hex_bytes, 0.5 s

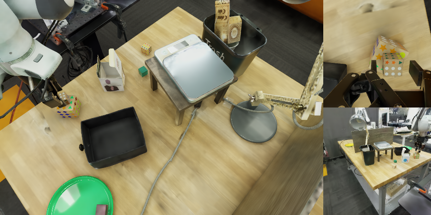R -307 528 303, 0 100 0, -40 0 92, 54. Camera 618, 0 89 45, 100 0 0

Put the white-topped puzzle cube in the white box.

8038038008058067FFFFF
